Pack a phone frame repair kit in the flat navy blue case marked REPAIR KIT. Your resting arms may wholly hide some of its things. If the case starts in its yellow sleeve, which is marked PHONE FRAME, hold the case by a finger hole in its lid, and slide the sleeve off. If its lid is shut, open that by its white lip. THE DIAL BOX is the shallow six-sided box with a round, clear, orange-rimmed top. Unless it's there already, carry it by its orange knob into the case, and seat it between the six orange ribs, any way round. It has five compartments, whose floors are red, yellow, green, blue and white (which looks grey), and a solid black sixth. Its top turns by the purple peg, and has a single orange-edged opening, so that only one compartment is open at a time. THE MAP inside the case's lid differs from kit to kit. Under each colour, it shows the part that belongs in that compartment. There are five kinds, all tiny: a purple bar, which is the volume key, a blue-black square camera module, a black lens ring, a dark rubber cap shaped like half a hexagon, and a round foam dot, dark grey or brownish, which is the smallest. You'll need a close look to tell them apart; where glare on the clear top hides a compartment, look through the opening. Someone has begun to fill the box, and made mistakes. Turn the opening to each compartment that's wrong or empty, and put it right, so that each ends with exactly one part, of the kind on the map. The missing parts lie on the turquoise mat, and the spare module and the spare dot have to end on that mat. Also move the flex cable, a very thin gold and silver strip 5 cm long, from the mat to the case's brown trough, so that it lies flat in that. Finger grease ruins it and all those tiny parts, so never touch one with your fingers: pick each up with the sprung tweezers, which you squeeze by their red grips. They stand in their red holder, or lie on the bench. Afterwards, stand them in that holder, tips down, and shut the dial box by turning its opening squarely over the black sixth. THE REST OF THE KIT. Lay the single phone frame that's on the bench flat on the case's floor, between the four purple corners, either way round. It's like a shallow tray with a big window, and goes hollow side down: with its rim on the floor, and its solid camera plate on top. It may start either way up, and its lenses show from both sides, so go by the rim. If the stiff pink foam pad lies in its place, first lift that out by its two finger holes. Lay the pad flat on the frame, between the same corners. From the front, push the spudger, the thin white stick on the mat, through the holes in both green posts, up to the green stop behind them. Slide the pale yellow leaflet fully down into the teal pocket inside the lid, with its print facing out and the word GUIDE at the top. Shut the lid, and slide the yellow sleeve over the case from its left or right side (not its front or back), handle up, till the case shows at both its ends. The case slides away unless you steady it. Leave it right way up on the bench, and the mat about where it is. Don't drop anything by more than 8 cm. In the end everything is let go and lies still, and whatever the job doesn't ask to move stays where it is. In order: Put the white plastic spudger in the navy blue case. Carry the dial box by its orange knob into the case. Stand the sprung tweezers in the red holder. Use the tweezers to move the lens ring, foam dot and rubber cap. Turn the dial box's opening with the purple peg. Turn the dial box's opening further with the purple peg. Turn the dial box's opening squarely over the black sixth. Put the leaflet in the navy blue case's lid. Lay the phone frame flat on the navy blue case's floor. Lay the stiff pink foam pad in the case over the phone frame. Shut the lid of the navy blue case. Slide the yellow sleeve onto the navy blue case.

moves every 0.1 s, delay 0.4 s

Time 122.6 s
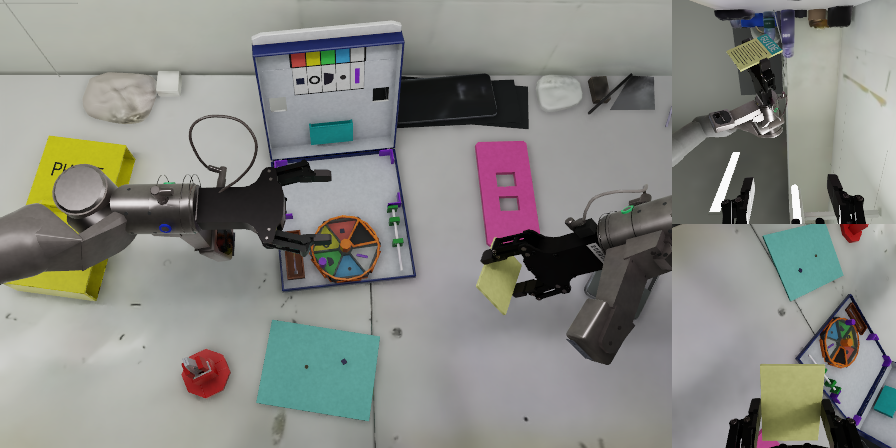C571 R554684297441581500431450553055e628608230 L501659310600497500500500600069e389625257

R487493503514487503490
R488493503514488503490
R488493503514488502490
R487493502513487502490
R487493502513487503490
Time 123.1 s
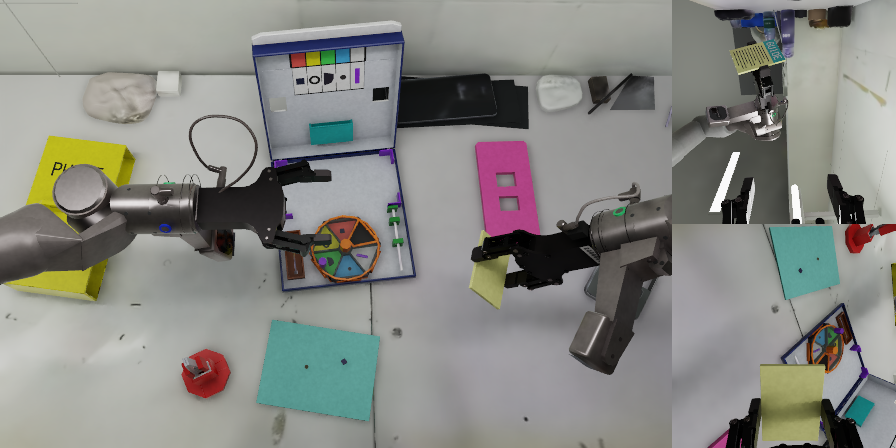C571 R551682299439579505426441532055e628609230 L501659310600497500500500600069e389625257

R487494502513487503490
R487494502513487503490
R487493502514487502490
R487493502514487502490
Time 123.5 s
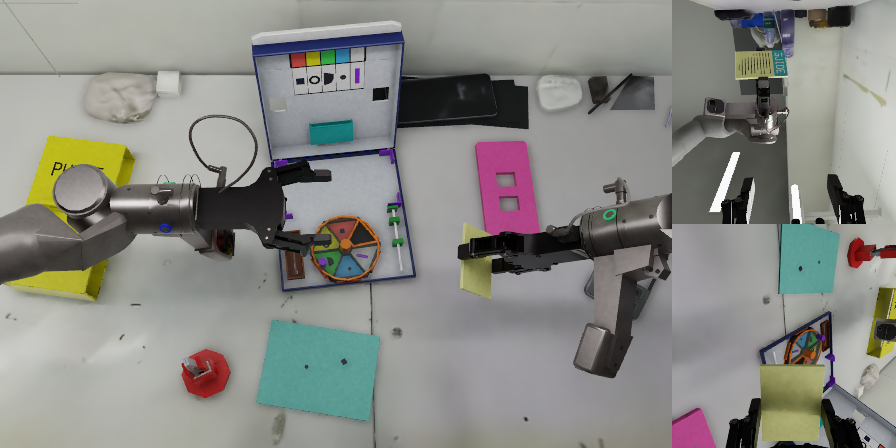C571 R546680301435575510425434505055e628609230 L501659310600497500500500600069e389625257

R486493502513487503490
R486494502513488503490
R487494503514488503490
R487493502514487502490
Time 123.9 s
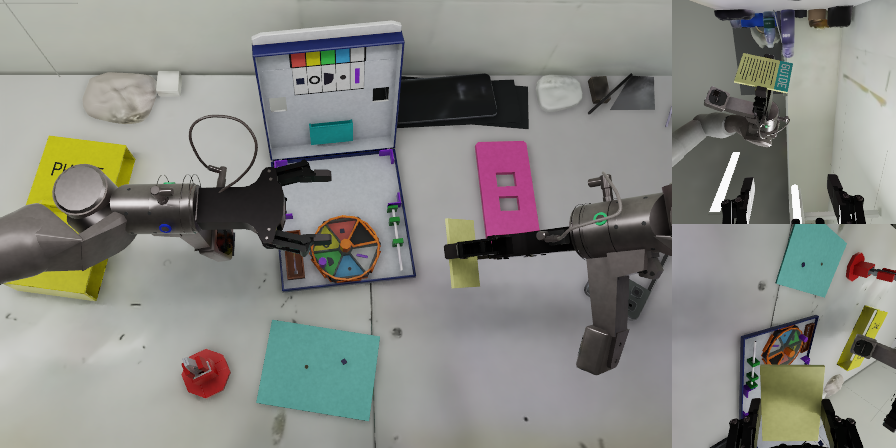C571 R541677303431571512428434477055e628610231 L501659310600497500500500600069e389625257

R487493503513487502490
R487493503513487503490
R488494504514487502490
R488494503514488502490
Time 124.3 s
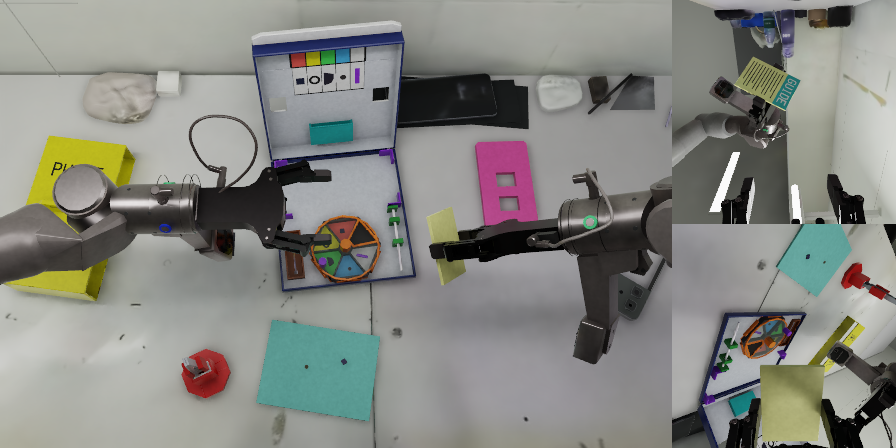C571 R536674304426566513438440450055e627610233 L501659310600497500500500600069e389625257

R488494503513488503490
R488495503513487502490
R488495503514487502490
R488494503514487502490
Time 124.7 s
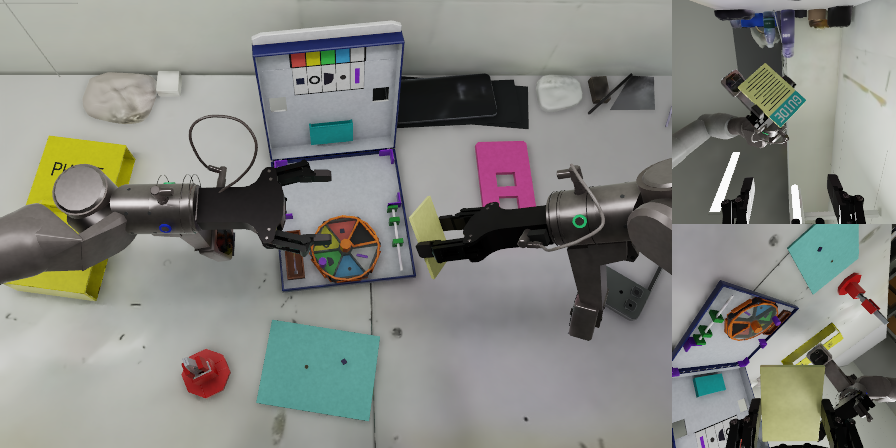C571 R530671306421561512451451428055e626610236 L501659310600497500500500600069e389625257

R489495503513488502490
R488495504513488502490
R493498502507493501490
R494498501506493501490e497506505
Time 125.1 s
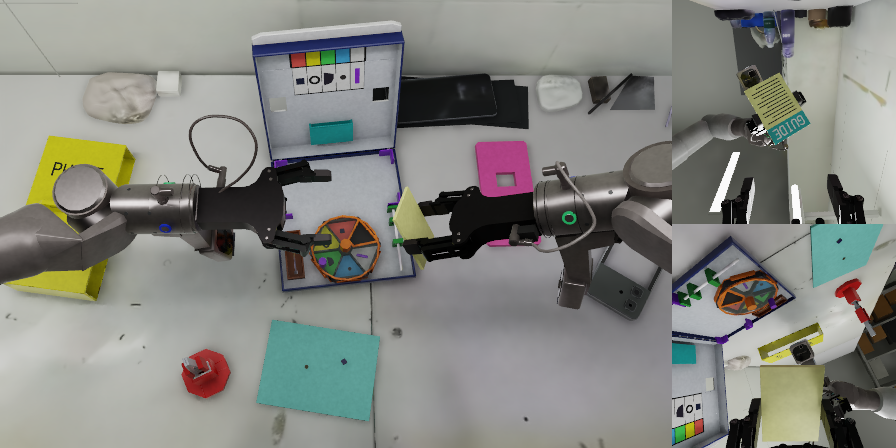C571 R525668307417556509468467411055e625610240 L501659310600497500500500600069e389625257

R493497501509492502490e496506506
R492497502508493502490
R496499501504495500490
R496499501504496500490
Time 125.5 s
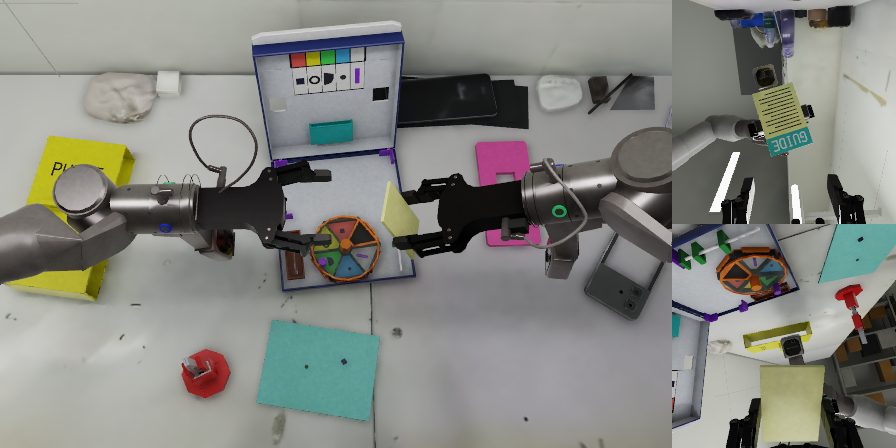C571 R521666309415553505482481404055e623610244 L501659310600497500500500600069e389625257

R495497502507494501490
R494496502508493501490
R494497502507494501490
R496498501503497501490
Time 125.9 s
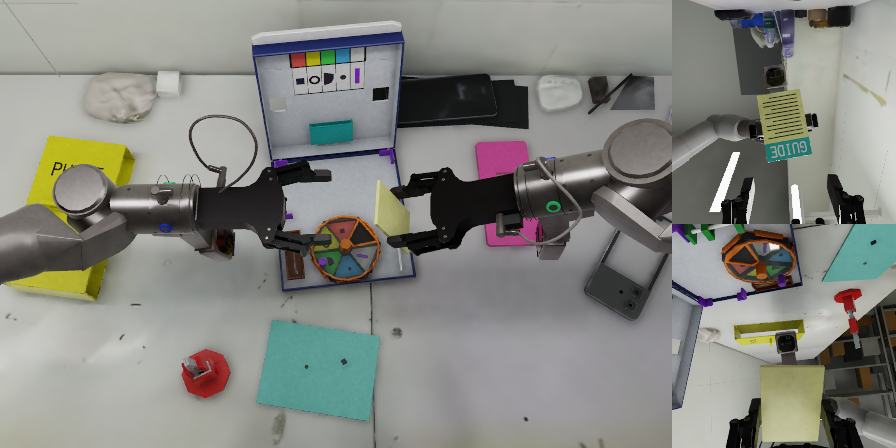C571 R519665309414551502491490401055e621612246 L501659310600497500500500600069e389625257

hold
hold
hold
hold
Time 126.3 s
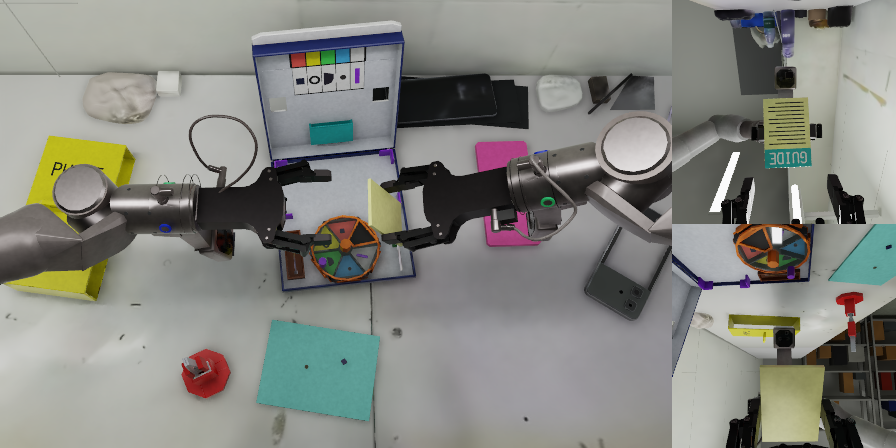C571 R517663310413550500500500400055e620612248 L501659310600497500500500600069e389625257

L510499500
L518498500
L516498498500502500500
L513499499
L511500501
L511499500
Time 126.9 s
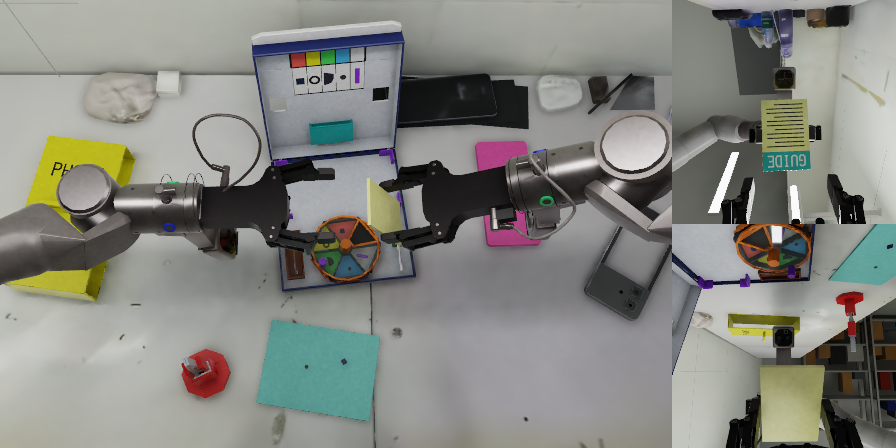C571 R516663310413549500500500400055e620612248 L504658311600497500500500600069e390626258

L509500500
L508500499
L506500499
L506500499
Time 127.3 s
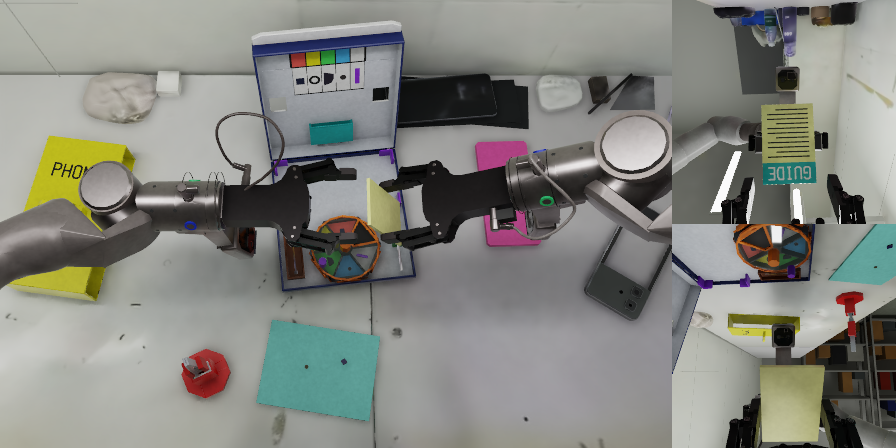C571 R516663310413549500500500400055e620612248 L509658310600497499501500600069e392626260

L507500499
L506500499
L503500499
L501500500501500500460
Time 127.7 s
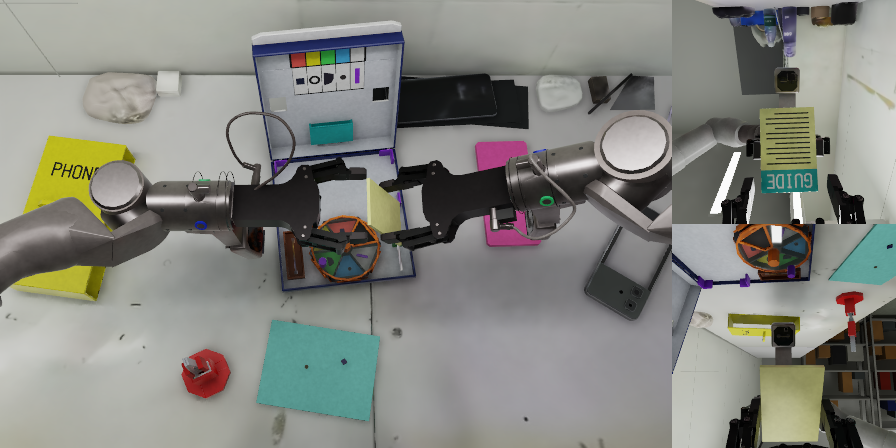C571 R516663310413549500500500400055e620612248 L512658310600497499501500600069e394626262

L501501500501500500460
L501500500500500500460
L501500500500500500460
L501500500500500500460
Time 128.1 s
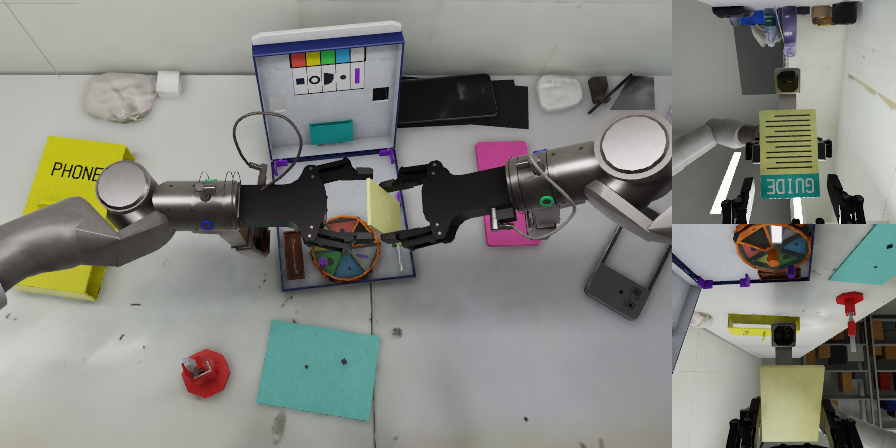C571 R516663310413549500500500400055e620612248 L513657310600497499501500600063e394626262

L500500500500500500460
hold
hold
hold
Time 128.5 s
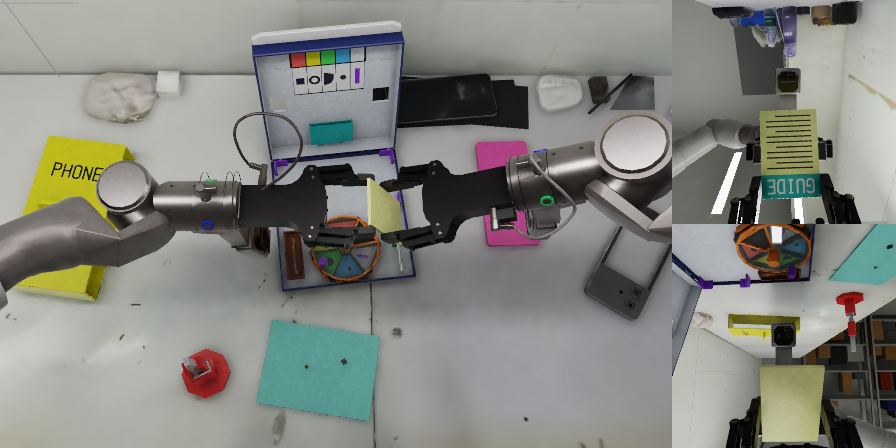C571 R517663310413549500500500400055e620612248 L513658310600497499501499600055e394626262

hold
R500500500501499500516
R500500500501499500516
R500500500500500500513
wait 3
